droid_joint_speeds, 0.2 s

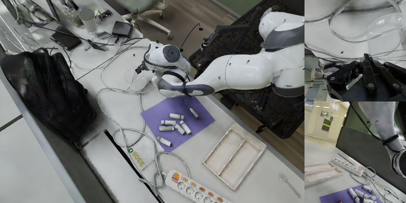R joints 29 60 -60 -122 61 164 20, 466 -438 134, 3 -59 -81, 100 4 1, 4. Camera 835 95 983, -29 -35 -89, -75 66 -1

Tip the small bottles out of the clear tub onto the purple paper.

[-0.38, 0.21, 0.39, 0.25, 0.34, 0.74, -0.20, 1.00]
